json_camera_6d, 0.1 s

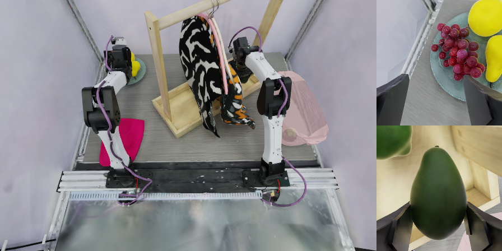R 290 -259 1056, 18 1 98, 92 -34 -17, 60. L -369 -311 1004, -48 -53 70, 87 -18 46, 68. Camera 902, -1 -46 -89
{"right": {"position": [0.290, -0.259, 1.056], "rotation": [-0.337, -0.939, 0.070, 0.924, -0.344, -0.168], "gripper": 0.060}, "left": {"position": [-0.369, -0.311, 1.004], "rotation": [0.113, -0.828, -0.550, 0.870, -0.185, 0.457], "gripper": 0.068}}

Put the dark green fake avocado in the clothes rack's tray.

{"right": {"position": [0.302, -0.254, 1.074], "rotation": [-0.319, -0.945, 0.070, 0.914, -0.327, -0.243], "gripper": 0.020}, "left": {"position": [-0.369, -0.311, 1.004], "rotation": [0.112, -0.828, -0.549, 0.870, -0.185, 0.457], "gripper": 0.068}}
